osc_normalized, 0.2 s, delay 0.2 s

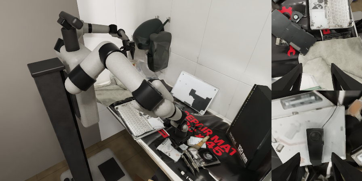R 330 -399 40, 0 0 -100, 100 1 0, 48. L 435 225 300, -10 -52 -85, -98 19 0, 44. Camera -199 -740 802, 48 67 -56, 81 -58 0

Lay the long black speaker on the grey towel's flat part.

[0.005, 0.003, -0.033, 0.000, 0.000, 0.000, -0.10, 0.000, 0.000, 0.000, 0.000, 0.000, 0.000, 0.00]
